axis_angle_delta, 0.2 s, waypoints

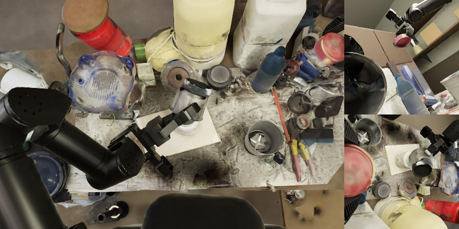R 446 -317 339, -4 68 -73, 100 7 1, 75. L 365 -10 218, 47 -85 24, 57 9 -82, 11. Camera 145 6 868, 29 6 -95, -1 -100 -7

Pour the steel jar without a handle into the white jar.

right position: 0.0 0.0 0.1; rotation: 0.31 -0.65 -0.69 0.1; gripper: 3.3
left position: -0.4 0.2 0.0; rotation: -0.37 -0.80 -0.47 3.3; gripper: 0.0
